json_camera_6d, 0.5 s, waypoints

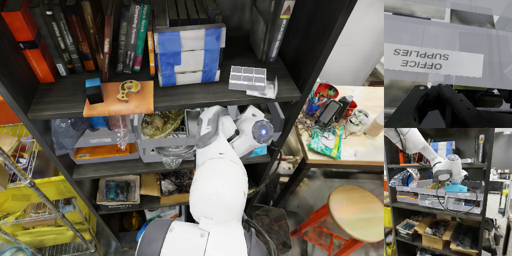R 150 4 1017, -13 -1 99, -98 17 -13, 60. Camera 1053, 1 -63 -77
{"arm": {"position": [0.150, 0.004, 1.017], "rotation": [0.162, 0.986, 0.034, -0.978, 0.165, -0.130], "gripper": 0.060}}

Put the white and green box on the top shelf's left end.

{"arm": {"position": [0.147, 0.004, 1.028], "rotation": [0.179, 0.981, -0.077, -0.975, 0.166, -0.150], "gripper": 0.055}}
